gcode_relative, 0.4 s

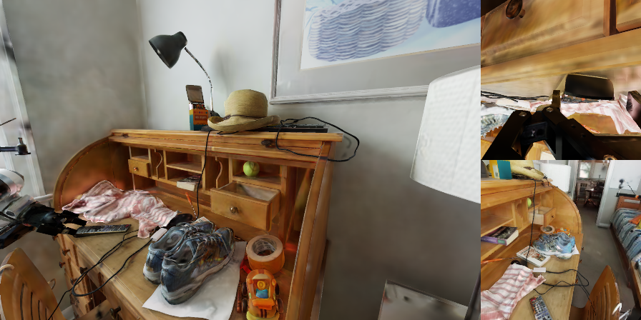R 399 306 26, 69 -48 -54, 53 84 -7, 70. Camera 316 -596 438, 77 60 -19, 62 -79 1

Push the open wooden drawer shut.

G91 G1 X0.1 Y0.3 Z0.5 A0.0 B0.0 C0.2 S70.3
